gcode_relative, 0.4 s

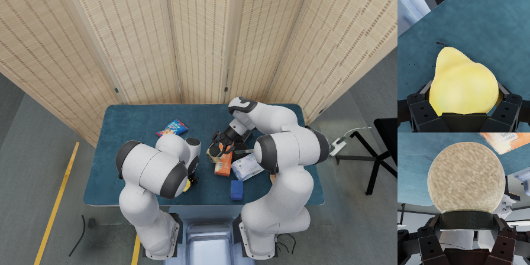R 363 -39 178, -53 68 -50, -79 -62 0, 56. L 238 125 31, -31 16 -94, 63 78 -8, 65. Camera -122 25 1242, 49 2 -87, 0 -100 -2

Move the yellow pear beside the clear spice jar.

T1 G91 G1 X0.0 Y0.0 Z0.0 A0.0 B0.0 C0.0 S38.6
T2 G91 G1 X-0.1 Y0.3 Z25.1 A0.0 B0.0 C0.0 S47.0
